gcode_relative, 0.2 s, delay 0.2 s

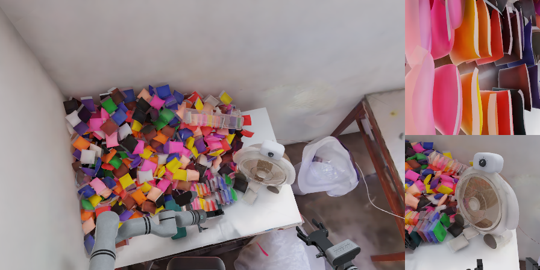R 236 -422 207, 77 30 -56, 37 -93 1, 64. L 330 -126 18, 23 -67 -71, 11 -70 70, 0. Camera 64 -21 1300, 45 -2 -89, -2 -100 1

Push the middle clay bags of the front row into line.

T2 G91 G1 X7.8 Y2.2 Z0.2 A0.0 B0.1 C0.2 S0.0
